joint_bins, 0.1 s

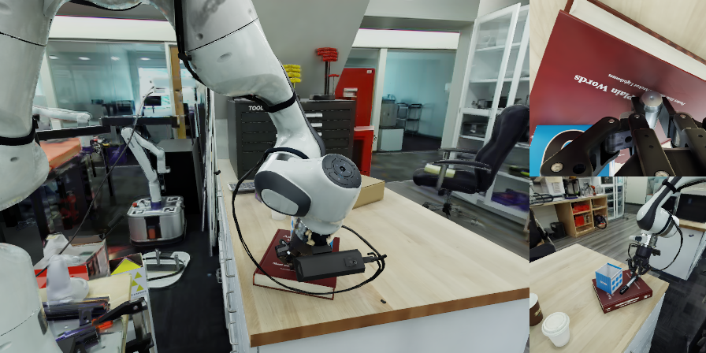R joints -18 25 21 -129 51 148 -126, 531 104 55, 7 52 -85, -99 14 0, 21. Camera 233 -439 464, 35 89 -28, 93 -37 -1

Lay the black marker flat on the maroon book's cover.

128 128 128 128 128 128 128 0
